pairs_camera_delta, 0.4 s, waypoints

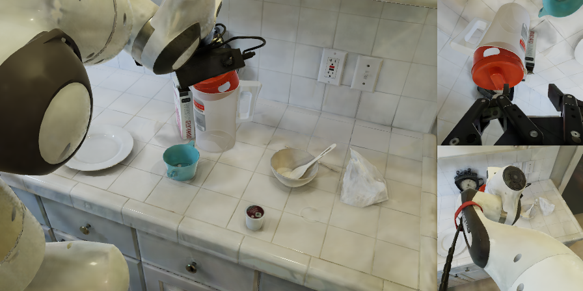R -58 -188 983, -3 21 98, -93 34 -10, 61. Camera 771, 0 -78 -62

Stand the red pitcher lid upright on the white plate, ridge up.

position x=+38 y=-34 z=+56 rotation rx=+8.6 ry=-6.4 rz=-9.7 grip=-1
